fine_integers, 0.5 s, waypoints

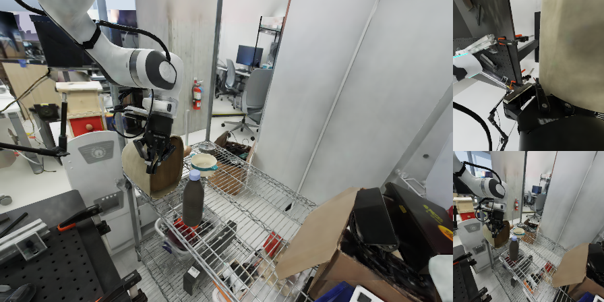R 500 85 196, -39 -31 -87, 92 -2 -40, 11. Camera 310 -390 559, 64 60 -49, 73 -67 13
49961,8536,19552,-20551,-21507,7856,1052

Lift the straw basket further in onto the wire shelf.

50389,8726,22538,-20474,-21625,7727,0
